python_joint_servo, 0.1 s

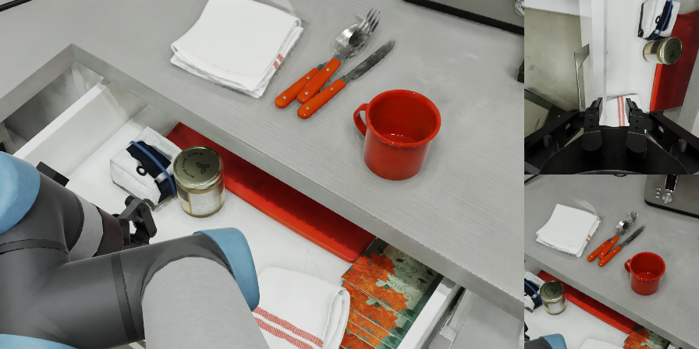R joints -176 -68 110 -144 -109 -41, 589 98 6, 22 -31 -92, 64 -67 38, 36. Camera 154 32 750, 58 -11 -80, -19 -98 0
arm.servo_j([-3.066, -1.191, 1.924, -2.515, -1.905, -0.716])
arm.gripper.move(0.036)

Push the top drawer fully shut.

arm.servo_j([-2.912, -1.199, 2.074, -2.705, -1.988, -0.576])
arm.gripper.move(0.035)
